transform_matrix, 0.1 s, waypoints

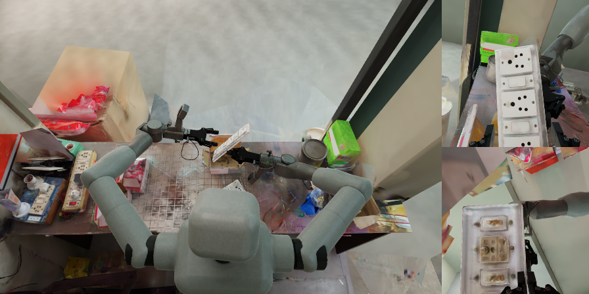R 438 -14 183, 18 97 14, -91 11 39, 2. L 490 43 213, -7 -99 -12, -96 3 28, 69. Camera -122 2 1182, 51 2 -86, 2 -100 0
right matrix: -0.368 -0.913 0.177 0.438 0.193 0.111 0.975 -0.014 -0.910 0.393 0.135 0.183; gripper: 0.002
left matrix: 0.274 -0.959 -0.065 0.490 -0.133 0.029 -0.991 0.043 0.952 0.280 -0.120 0.213; gripper: 0.069

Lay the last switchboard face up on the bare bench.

right matrix: -0.334 -0.933 0.136 0.437 0.233 0.059 0.971 -0.016 -0.913 0.356 0.197 0.182; gripper: 0.000
left matrix: 0.324 -0.944 -0.061 0.490 -0.057 0.045 -0.997 0.023 0.944 0.327 -0.039 0.213; gripper: 0.070
